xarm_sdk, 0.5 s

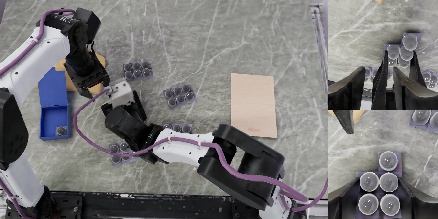R 290 116 32, 75 41 -51, 48 -88 0, 50. L 316 180 94, -4 -3 -100, 54 -84 0, 37. Camera 15 -10 833, 33 0 -94, 3 -100 1
right.set_servo_cartesian([290.3, 116.3, 31.5, 179.7, -59.1, 28.9])
right.set_gripper_position(495)
left.set_servo_cartesian([316.3, 180.3, 94.2, 179.9, 2.7, 32.8])
left.set_gripper_position(362)

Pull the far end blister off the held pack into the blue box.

right.set_gripper_position(442)
left.set_servo_cartesian([329.8, 127.3, 85.9, 180.2, 0.6, 28.5])
left.set_gripper_position(369)
